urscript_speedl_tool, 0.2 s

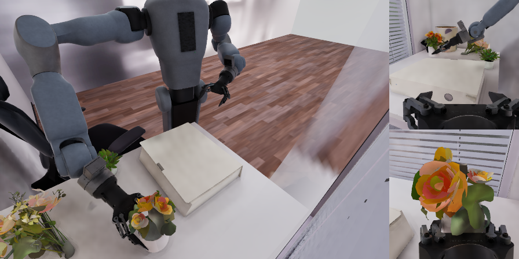R -103 531 217, 75 47 -47, -53 0 -85, 68. L 61 449 746, -50 32 -80, -85 0 53, 103. Camera 592, 0 63 78, 100 0 0

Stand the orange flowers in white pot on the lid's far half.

speedl(in_tool([0.006, -0.002, -0.001, 0.00, 0.00, 0.00]), a=5) # right
rq_move(189) # right
speedl(in_tool([0.000, 0.000, 0.000, 0.00, 0.00, 0.00]), a=5) # left
rq_move(1) # left
